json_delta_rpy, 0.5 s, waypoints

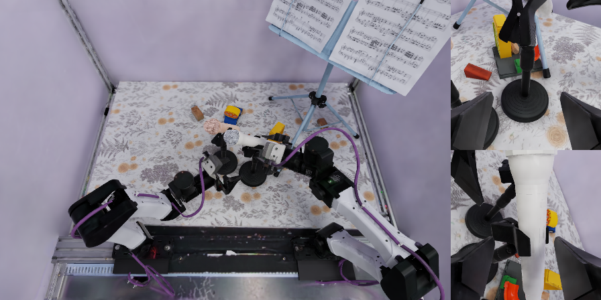R 258 -87 258, 49 85 -20, 76 -30 58, 68. L 237 0 161, 58 -81 1, -81 -58 4, 75. Camera -172 11 989, 50 1 -87, 1 -100 -1

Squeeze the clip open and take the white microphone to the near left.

{"right": {"position": {"x": 0.3, "y": 4.1, "z": 12.0}, "rotation": {"roll": 0.8, "pitch": -2.6, "yaw": 1.5}}, "left": {"position": {"x": 5.5, "y": -4.8, "z": 23.5}, "rotation": {"roll": -2.8, "pitch": -3.5, "yaw": -0.2}, "grip": 0.85}}
